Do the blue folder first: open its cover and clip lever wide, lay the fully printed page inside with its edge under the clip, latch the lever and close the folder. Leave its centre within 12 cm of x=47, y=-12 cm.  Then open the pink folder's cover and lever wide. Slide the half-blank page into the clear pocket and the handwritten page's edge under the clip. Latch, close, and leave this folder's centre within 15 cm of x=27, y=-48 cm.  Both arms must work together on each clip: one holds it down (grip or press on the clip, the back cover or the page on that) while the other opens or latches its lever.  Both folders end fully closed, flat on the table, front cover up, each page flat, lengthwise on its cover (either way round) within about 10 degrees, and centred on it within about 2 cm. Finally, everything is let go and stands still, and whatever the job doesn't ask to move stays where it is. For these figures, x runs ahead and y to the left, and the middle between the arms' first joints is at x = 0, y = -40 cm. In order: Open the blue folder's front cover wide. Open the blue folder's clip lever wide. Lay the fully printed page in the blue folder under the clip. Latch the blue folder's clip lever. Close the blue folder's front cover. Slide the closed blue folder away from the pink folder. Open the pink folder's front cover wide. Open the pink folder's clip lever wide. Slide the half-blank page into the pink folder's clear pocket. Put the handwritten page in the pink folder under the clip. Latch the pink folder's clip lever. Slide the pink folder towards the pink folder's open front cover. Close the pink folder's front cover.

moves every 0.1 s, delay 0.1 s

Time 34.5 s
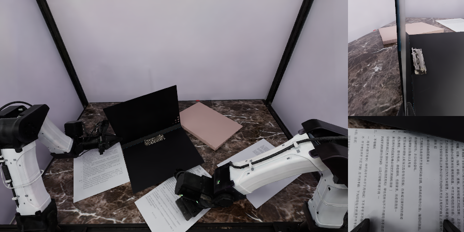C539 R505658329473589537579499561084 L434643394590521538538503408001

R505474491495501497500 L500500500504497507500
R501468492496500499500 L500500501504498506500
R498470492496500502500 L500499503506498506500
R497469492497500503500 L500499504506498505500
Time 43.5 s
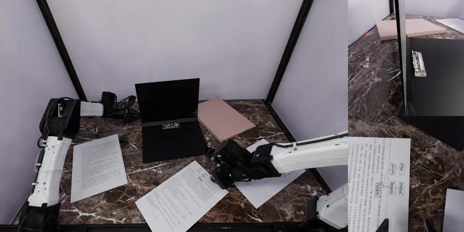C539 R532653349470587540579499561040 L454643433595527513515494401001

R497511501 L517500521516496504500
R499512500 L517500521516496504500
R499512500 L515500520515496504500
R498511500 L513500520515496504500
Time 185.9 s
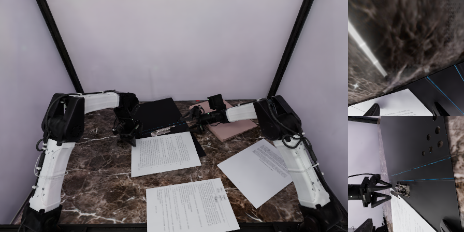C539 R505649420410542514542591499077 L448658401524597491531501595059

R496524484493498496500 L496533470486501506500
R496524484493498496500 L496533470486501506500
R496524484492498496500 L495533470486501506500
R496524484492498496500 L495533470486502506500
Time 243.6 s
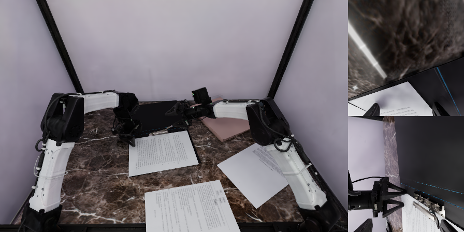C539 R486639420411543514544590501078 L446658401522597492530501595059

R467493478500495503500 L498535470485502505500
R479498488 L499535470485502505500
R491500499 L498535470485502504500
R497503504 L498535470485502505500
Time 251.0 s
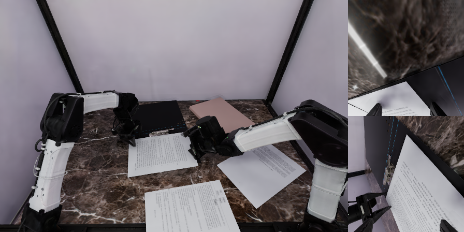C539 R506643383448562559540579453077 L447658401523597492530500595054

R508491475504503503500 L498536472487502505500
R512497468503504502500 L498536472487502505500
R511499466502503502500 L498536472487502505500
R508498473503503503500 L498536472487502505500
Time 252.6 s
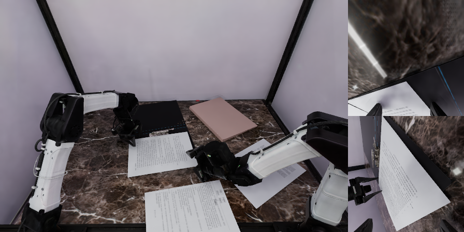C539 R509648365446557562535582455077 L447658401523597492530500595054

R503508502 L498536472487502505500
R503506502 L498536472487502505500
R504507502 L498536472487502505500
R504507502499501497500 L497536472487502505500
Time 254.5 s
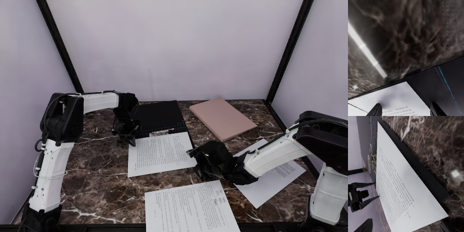C539 R510651367449558563536581454077 L447658401523597492530500595054

R495500509 L498536472487502505500
R495500509 L497536472487502505500
R495500507 L498536472487502505500
R496500504 L498536472487502505500
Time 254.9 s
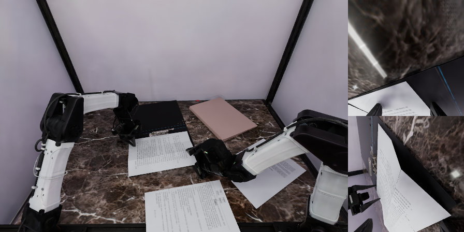C539 R509651370449558563535581454077 L447658401523597492530500595054

R496500502 L498536472487502505500
R497500502 L498536472487502505500
R497500502 L497536472487502505500
R497500501 L498536472487502505500
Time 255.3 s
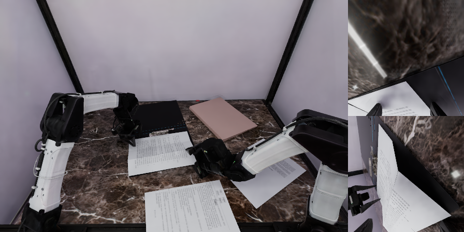C539 R509651370449558563536581454077 L447658401523597492530500595054

R497500501 L498536472487502505500
R497500500 L498536472487502505500
R498500501 L498536472487502505500
L498536472487502505500
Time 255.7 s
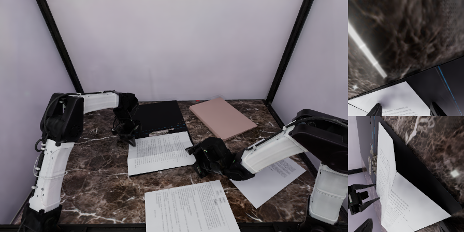C539 R509651370448559562537581454077 L447658401523597492530500595054

L497536472487502505500
L497536472487502505500
L497536472487502505500
L499526477490501504500
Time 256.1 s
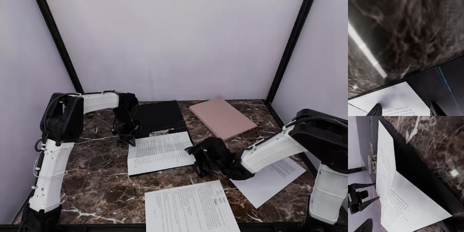C539 R508651370447559561537581454077 L447658401523597492530500595053

L500516484492501503500
L501507489495500502500
L502498495498500501500
L502489500
L502481504499500500500
L499478515499498500504
L495479523500495500505
L489484531498492500505
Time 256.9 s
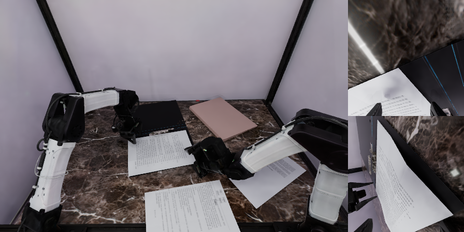C539 R508651371447559561537581454077 L448654403523597493530500595055

L484491533496490500500
L481498530495489500500
L483502523495490500500
L489506507494493500500
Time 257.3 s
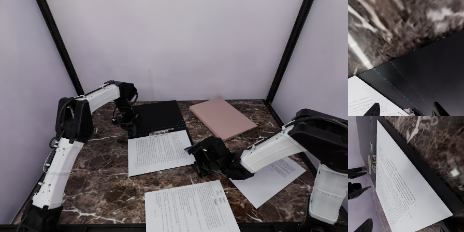C539 R508651371447559561537581454077 L445653416524597496523498597058

L495508500495496499500
L500507494496498499500
L502506495498498499500
L501506495498498499500
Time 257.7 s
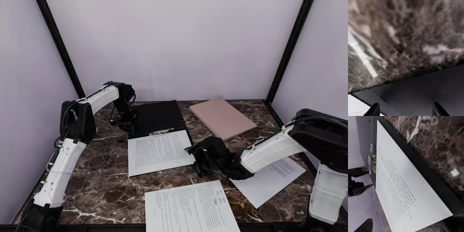C539 R508651371447559561537581454077 L442657418523597493519502598058

L501505496498498499500
L500510492496498500500
L499515489494498500500
L498516489494498501500
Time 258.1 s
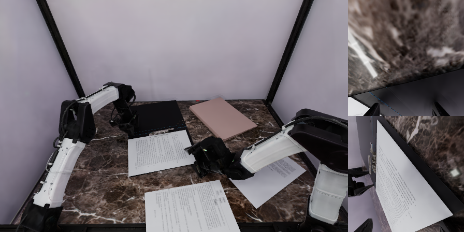C539 R508651371447559561537581454077 L442657418523597494519502598058

L498518487493498501500
L497521485492498502500
L496523483491498502500
L496524482490498502500
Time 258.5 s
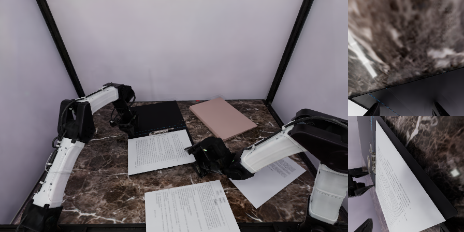C539 R508651371448559562537581454077 L442658418524597494519501598058

L495526480489498503500
L494529479488498503500
L494529479488498503500
L495529479488498504500
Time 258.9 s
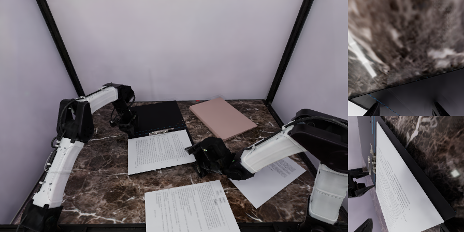C539 R509651371448559562537581455077 L442658418524597495519500598058

L494529479488498504500
L494529479488499504500
L494529479488499504500
L494529479488499504500
L494528479488498504500
L494529479488499504500
L494529479488499504500
R502497493 L494529479488499504500
R504493487 L494529479488498504500
R504481487 L494528479488499504500
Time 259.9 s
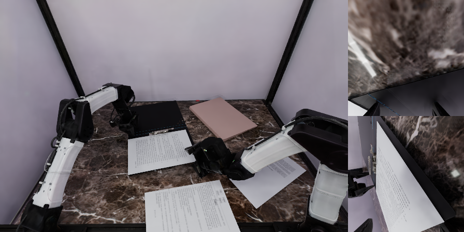C539 R509651371448558562537581455077 L442658418525597495519500598058

R504468488 L494529479488499504500
R499462503501499501500 L495529478488499504500
R495459518502498503500 L495529477489499504500
R491468534503496504500 L495529477489498504500
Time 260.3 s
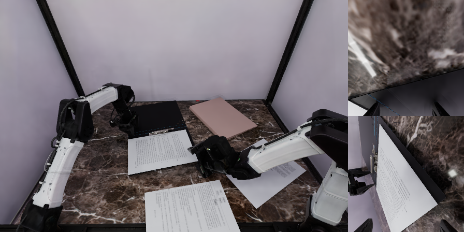C539 R511646368449560561538580454077 L442658418525597495519500598058

R490476545503494504500 L495529477489498504500
R488483547503491504500 L495529476488499504500
R485491545503489503500 L495529476488499504500
R483491543504488503500 L495529475488499504500
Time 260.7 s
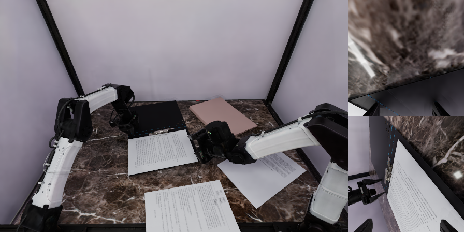C539 R512642382448558562536581454077 L442658418525597496519499598058

R482486543505488504500 L495529475488499504500
R481482545506488505500 L495529475488499504500
R481481547506488506500 L495529475488499505500
R483482547506488505500 L495529476487499505500
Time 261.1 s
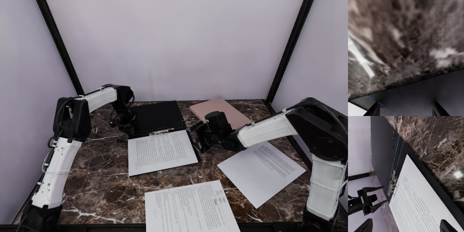C539 R511643396444557560537582457077 L442658417526597497519498598058

R483485546505487505500 L495529476487499505500
R482487544505487504500 L495529476487499505500
R483487536505488504500 L495529476487499505500
R479490530504490503500 L495529476487499505500
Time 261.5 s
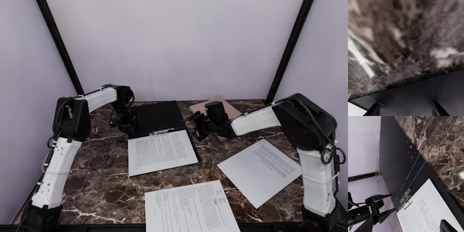C539 R509642411438553558537585462077 L442658417526597497519498598058

R476492523504491503500 L495529476487499505500
R474492522504493503500 L495529476487499505500
R479492516504494503500 L495529476487499504500
R481491513503495503500 L495529476487499504500
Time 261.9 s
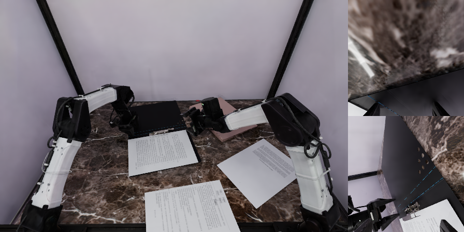C539 R505643419435551556537586465077 L442658417526597497519498598058

R482489511503496503500 L495529476487499505500
R481488511504496503500 L495529476487499505500
R482488509504496503500 L495529476487499505500
R483490508503496503500 L495529476487499505500
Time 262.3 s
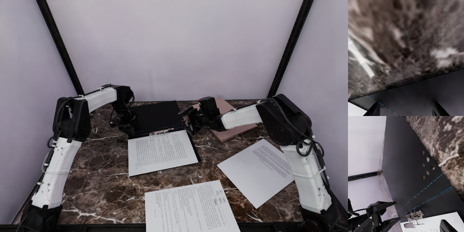C539 R502644422434550556537586466077 L442658417526597497519498598058

R483489508503497503500 L495529476487499505500
R482488508504497503500 L495529476487499505500
R483488507503497503500 L495529476487499505500
R485488504503497503500 L495529476487499505500
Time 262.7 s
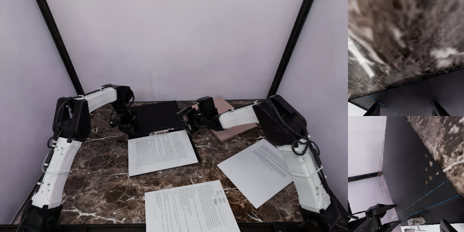C539 R501645425434550556537587466077 L442658417526597497519498598058

R486487502503497503500 L495529476487499505500
R487486501503497503500 L495529476487499505500
R487486501503497503500 L495529476487499504500
R487486501503497503500 L495529476487499504500
R487486501503497503500 L495529476487499505500
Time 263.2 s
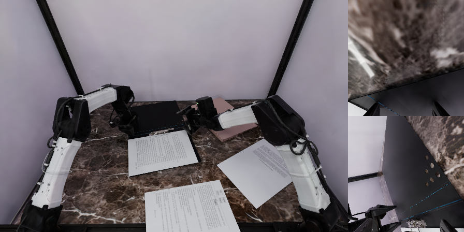C539 R500646425434550556536587466077 L442658417526597497519498598058

R488487500503497503500 L495529476487499505500
R491491499502497502500 L495529476487499505500
R495496498 L495529476487499505500
R498498500 L495529476487499505500
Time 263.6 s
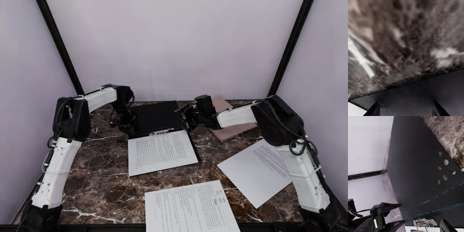C539 R497643425432547556535588469077 L442658417526597497519498598058

L495529476487499505500
L495529476487499505500
L495529476487499505500
L495529476487499505500
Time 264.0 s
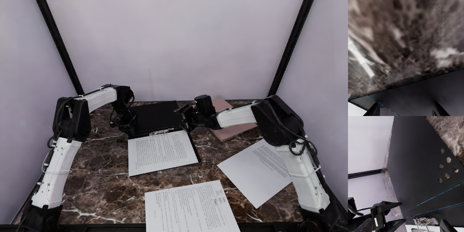C539 R497643425431547555535588469077 L442658417526597497519498598058

R499504500 L495529476487499505500
R498509500501499500500 L495529476487499505500
R498512499 L495529476487499505500
R497513498 L495529476487499505500
R498509498 L495529476487499504500
R497507497 L495529476487499504500
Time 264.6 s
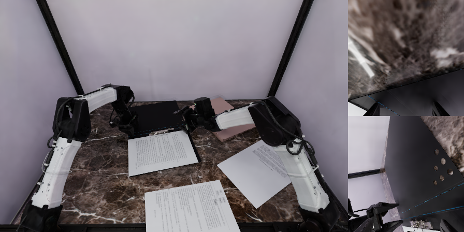C539 R496646425431547555535588469077 L442658417526597497519498598058

R496507497 L495529476487499505500
R496509496 L495529476487499505500
R496511496 L495529476486499505500
R498509497 L495529476486499505500
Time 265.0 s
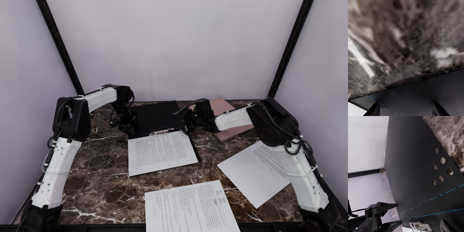C539 R495647425430546555535589470077 L442658417526597497519498598058

R499505498 L495529476486499505500
R500503498 L495529476487499505500
R500502498 L495529476487499505500
R500502498 L495529476487499505500
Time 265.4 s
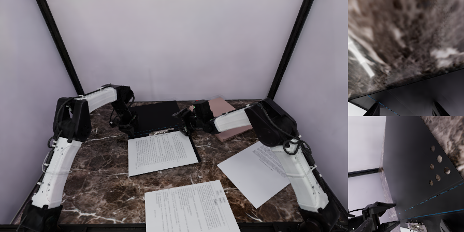C539 R495648425430546555535589470077 L442658417526597497518498598058

R500502498 L495529476487499505500
R500503498 L495529476487499505500
R501503498 L495529476487499505500
R502503499 L495529476487499505500
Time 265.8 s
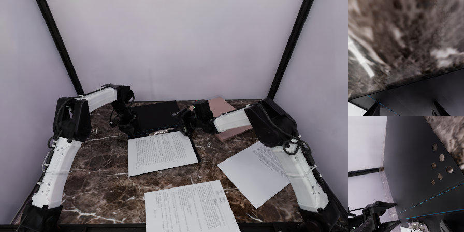C539 R494648425430546555535589471077 L442658417526597497518498598058

R502503499 L495529476487499505500
R502503499 L495529476487499505500
R502503499 L495529476487499505500
R502503499 L495529476487499505500
